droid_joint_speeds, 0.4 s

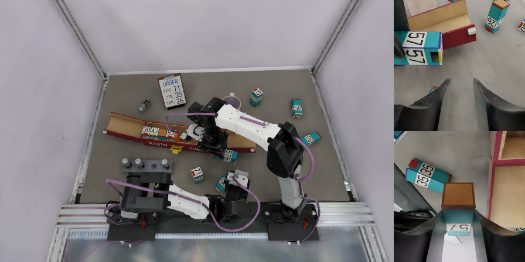R joints 51 114 102 -82 -4 -23, 212 -49 127, -12 -1 -99, 95 -28 -12, 35. L joints -94 110 54 31 -73 -29, 127 -118 116, 93 -34 -14, -33 -94 10, 31. Camera -157 10 965, 49 4 -87, 0 -100 -5

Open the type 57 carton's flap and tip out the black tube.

[0.00, -0.01, 0.00, 0.00, 0.00, -0.01, 0.74, 0.00, 0.00, -0.01, 0.03, -0.01, 0.01, 0.67]
